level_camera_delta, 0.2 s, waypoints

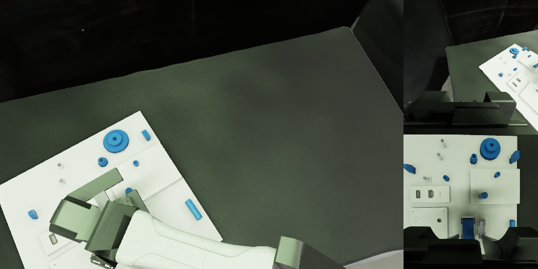R -132 695 92, -14 95 29, 85 -3 53, 56. L -549 620 34, 4 64 77, 100 0 -5, 25. Camera 754, 0 90 43, 100 0 0

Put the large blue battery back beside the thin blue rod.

R493493500500500504499 L500500500500500500501
